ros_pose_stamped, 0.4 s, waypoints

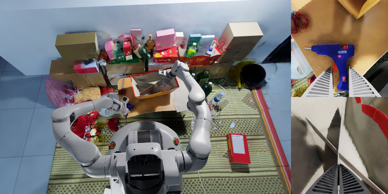R 647 -153 90, 8 37 -93, 98 -20 0, 0. L 447 141 27, 22 -14 -97, -51 -86 0, 39. Camera -18 -7 1314, 42 -2 -91, -5 -100 -1
right_pose: {position: {x: 0.6472, y: -0.1531, z: 0.0899}, orientation: {x: -0.760, y: -0.620, z: -0.151, w: 0.120}}
right_gripper: {position: 0.0003}
left_pose: {position: {x: 0.4471, y: 0.1415, z: 0.0271}, orientation: {x: 0.956, y: -0.261, z: 0.127, w: 0.037}}
left_gripper: {position: 0.0388}

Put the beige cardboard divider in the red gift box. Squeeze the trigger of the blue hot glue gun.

right_pose: {position: {x: 0.6453, y: -0.1531, z: 0.0849}, orientation: {x: -0.760, y: -0.621, z: -0.148, w: 0.121}}
right_gripper: {position: 0.0000}
left_pose: {position: {x: 0.4469, y: 0.1410, z: 0.0242}, orientation: {x: 0.956, y: -0.261, z: 0.126, w: 0.038}}
left_gripper: {position: 0.0000}
